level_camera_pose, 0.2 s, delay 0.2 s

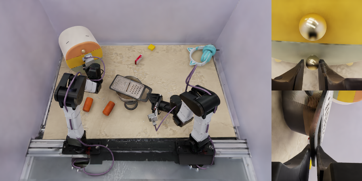R 78 895 445, -89 22 40, -20 -98 9, 9. L -300 905 651, -49 25 83, 86 1 51, 22. Camera 974, 0 88 47, 100 0 0
R520724361411522540480402509009 L425726413451525583586501551022

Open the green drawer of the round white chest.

R520724361411522540480402509000 L428726408451525583586502551000
